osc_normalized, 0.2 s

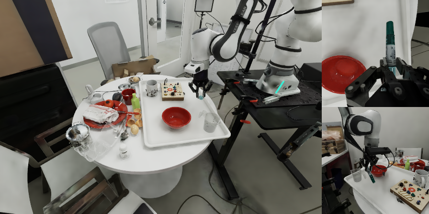R 422 35 139, -15 10 -98, -97 16 16, 22. Camera 707 723 636, -7 -77 -63, -100 9 0

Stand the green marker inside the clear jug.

[-0.027, 0.137, 0.066, 0.179, -0.017, 0.128, 1.00]
